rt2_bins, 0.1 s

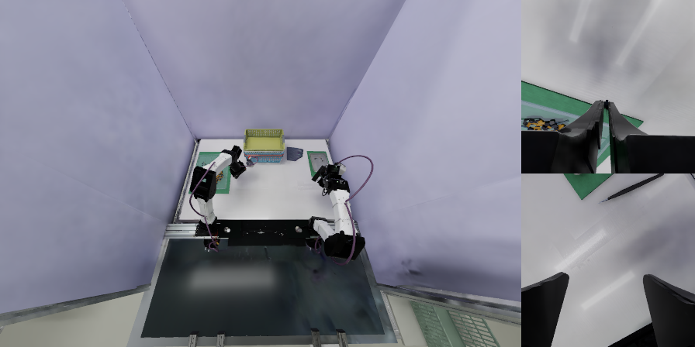R 239 -364 171, 57 -30 -77, -59 -79 -13, 85. L 349 176 62, 7 -21 -97, -89 -46 3, 4. Camera -169 17 954, 52 -1 -85, -1 -100 1

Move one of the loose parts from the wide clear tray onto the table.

0 128 128 128 128 128 128 0 125 117 128 128 128 133 251
